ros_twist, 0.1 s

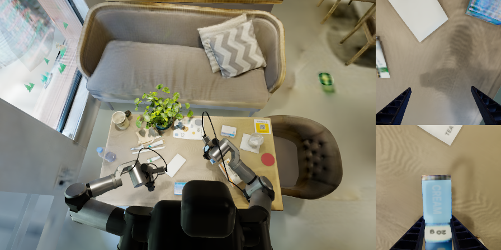R 399 -110 73, 22 14 -97, 52 -85 0, 37. L 230 250 92, 5 -16 -99, -95 -33 0, 95. Camera 69 32 1355, 38 1 -92, 3 -100 0

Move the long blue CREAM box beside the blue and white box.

right_twist: {linear: {x: -0.091, y: 0.100, z: 0.031}, angular: {x: 0.00, y: 0.00, z: 0.43}}
right_gripper: {position: 0.033}
left_twist: {linear: {x: 0.000, y: 0.000, z: 0.000}, angular: {x: 0.00, y: 0.00, z: 0.00}}
left_gripper: {position: 0.095}
